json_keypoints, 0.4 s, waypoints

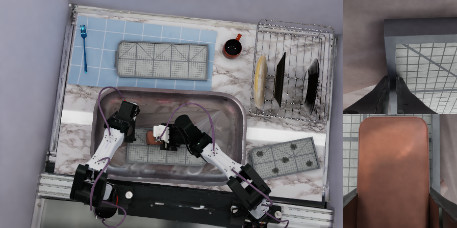R 245 112 44, -8 83 -55, 100 9 0, 52. L 229 247 27, 7 -3 -100, 7 -100 3, 7. Camera 148 55 1505, 14 2 -99, 13 -99 0
{"right": {"points": [254.3, 12.3, 110.1, 209.1, 108.9, 44.4, 280.7, 115.6, 44.3]}, "left": {"points": [221.7, 249.8, 146.9, 230.5, 233.3, 27.6, 228.5, 260.1, 26.8]}}

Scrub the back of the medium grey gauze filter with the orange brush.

{"right": {"points": [258.4, -56.6, 108.7, 231.8, 38.5, 38.8, 263.0, 41.2, 37.6]}, "left": {"points": [222.3, 252.1, 136.9, 231.8, 240.8, 17.4, 230.2, 260.7, 17.0]}}
